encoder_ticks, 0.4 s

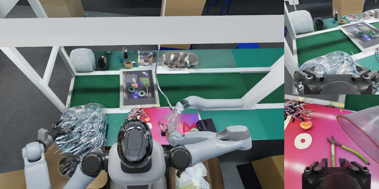R joints -140 -14 57 142 95 -2 51, 287 -217 38, 49 11 -86, 22 -98 -1, 28. L joints 131 -52 -109 -122 -51 33 51, 293 459 254, 75 -29 -59, -36 -93 0, 103. Camera -135 -13 1352, 50 -3 -86, -4 -100 1
456,1891,2697,3662,3129,2030,2627,28,3538,1454,803,661,1467,2429,2627,103

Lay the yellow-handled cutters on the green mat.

420,1834,2717,3626,3148,2074,2624,27,3538,1454,803,661,1467,2429,2627,103
